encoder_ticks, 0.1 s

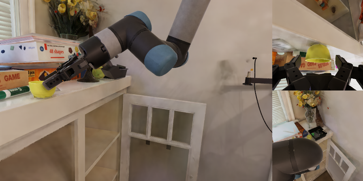R joints -216 -49 119 -196 -44 134, 660 -93 37, 74 35 -58, -43 90 0, 74. Camera 458 325 103, -2 -98 -18, -100 1 6
-407,1494,3408,-177,1543,3572,74

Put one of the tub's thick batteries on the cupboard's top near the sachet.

-429,1396,3450,-82,1527,3548,64
